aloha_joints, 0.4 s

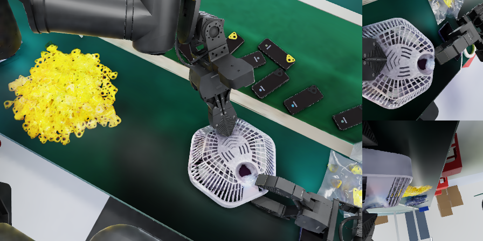R joints -10 -58 32 -90 51 -72 -4, 262 -104 79, -5 96 -27, 23 27 93, 108. L joints 90 139 77 -99 39 9 -64, 351 3 123, -36 -51 -78, -82 58 0, 0. Camera 165 24 751, 24 12 -96, 46 -89 0
[1.570, 2.430, 1.337, -1.726, 0.675, 0.165, -1.108, 0.00, -0.168, -1.021, 0.555, -1.572, 0.882, -1.258, -0.075, 1.00]

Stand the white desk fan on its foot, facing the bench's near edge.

[1.570, 2.430, 1.337, -1.726, 0.675, 0.165, -1.108, 0.00, -0.173, -0.995, 0.577, -1.592, 0.856, -1.222, -0.028, 1.00]
